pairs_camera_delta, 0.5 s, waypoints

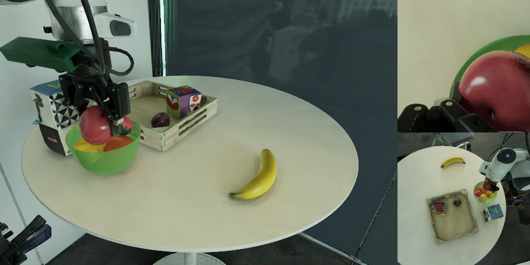R -191 -9 515, -1 87 49, -89 -23 39, 74. Camera 368, 3 -87 -49

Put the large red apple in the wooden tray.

position x=-4 y=-7 z=-5 rotation rx=-0.3 ry=-0.8 rz=+1.4 grip=-41
